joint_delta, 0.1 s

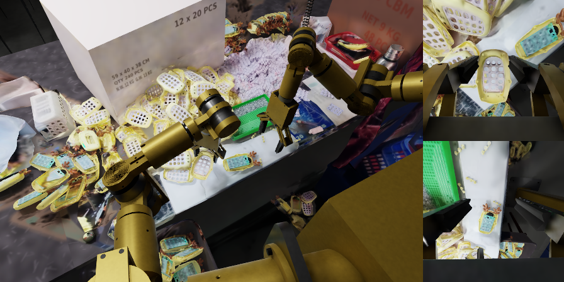R joints -39 93 66 -77 21 123 130, 395 -100 95, 0 5 -100, -100 -8 -1, 85. L joints 19 86 -17 -81 -58 99 -40, 455 127 76, 19 -6 -98, -70 -71 -9, 58. Camera -33 356 927, 52 -26 -81, -46 -89 0

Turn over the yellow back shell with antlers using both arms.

R518584520631425409599501 L524486469468520510385494
